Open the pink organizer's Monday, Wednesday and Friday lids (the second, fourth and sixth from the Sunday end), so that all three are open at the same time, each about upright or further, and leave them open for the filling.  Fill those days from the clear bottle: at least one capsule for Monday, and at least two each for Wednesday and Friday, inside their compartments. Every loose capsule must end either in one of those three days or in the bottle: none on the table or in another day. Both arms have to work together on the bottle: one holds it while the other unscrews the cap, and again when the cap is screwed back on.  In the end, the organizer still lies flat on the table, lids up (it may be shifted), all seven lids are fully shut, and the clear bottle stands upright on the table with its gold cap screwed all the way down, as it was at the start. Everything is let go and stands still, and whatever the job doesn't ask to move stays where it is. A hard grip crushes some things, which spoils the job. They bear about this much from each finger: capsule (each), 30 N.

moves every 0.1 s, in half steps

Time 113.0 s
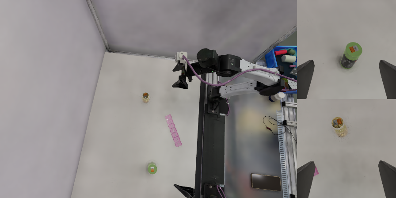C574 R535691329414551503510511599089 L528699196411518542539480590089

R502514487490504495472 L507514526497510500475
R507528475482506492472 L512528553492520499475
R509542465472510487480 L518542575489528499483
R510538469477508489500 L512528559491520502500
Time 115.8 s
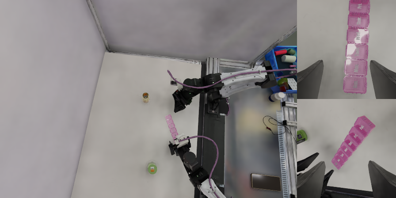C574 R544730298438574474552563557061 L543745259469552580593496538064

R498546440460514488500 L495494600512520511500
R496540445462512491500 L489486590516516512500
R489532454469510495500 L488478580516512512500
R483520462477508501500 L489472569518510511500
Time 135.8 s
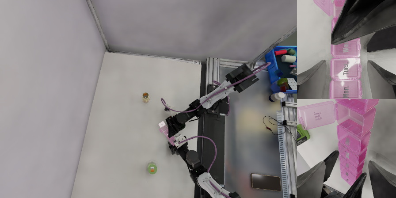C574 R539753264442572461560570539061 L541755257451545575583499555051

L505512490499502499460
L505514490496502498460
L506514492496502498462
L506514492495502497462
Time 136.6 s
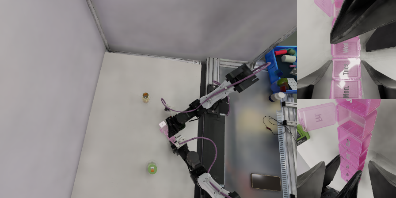C574 R539753264442572461560570539061 L541755257451543576584499554038

R496508504 L503520492
R490508498 L502520493
R486504493 L501520492495500497490
R484498490 L502520490493500498490
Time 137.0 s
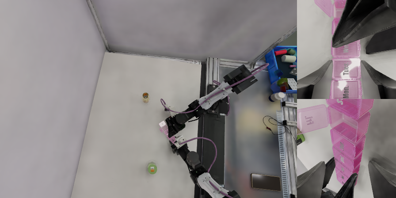C574 R539756264443573462561568540061 L541755258451542576584499554038

R478492487 L504520489492500497490
R475492487 L504520489492500497490
R475492487 L504520489492500497490
R481492490 L504520489492500497490
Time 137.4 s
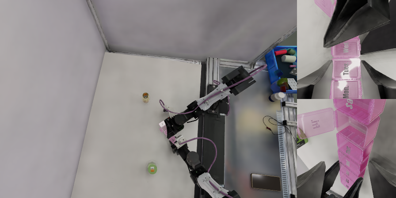C574 R537756262443573462561569539061 L541755258451542577584499554038

R486492493 L504518489492500497490
R489492496 L504518489492500497490
R490492495 L504520489492500497490
R490492495 L504520489492500497490
R490492495 L505518490492500497490
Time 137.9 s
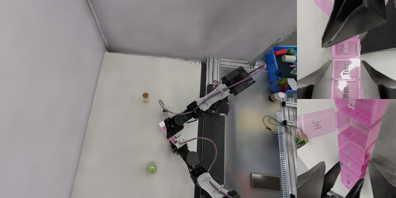C574 R536756262443573462561569540061 L541755258451542577584499554038

R490492495 L505518490492500497490
R490492495 L505520490492500497490
R490492495 L502518490492500497490
R492480499498504504500 L502518490493500495490
R494468502498506504500 L502518490493500495490
R494454502498506504500 L505518490492500497490
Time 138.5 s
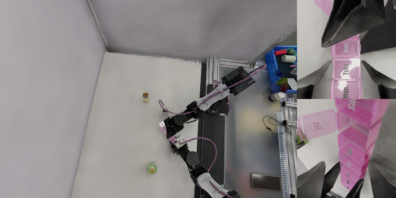C574 R536756263443574463562568540061 L541755258451542577584499554038

R494442502498506504500 L506518492492500497490
R494434500497504505500 L506518492493500495490
R496436498497504505500 L504518489492500497490
R496446498497504505500 L504518489493500495490
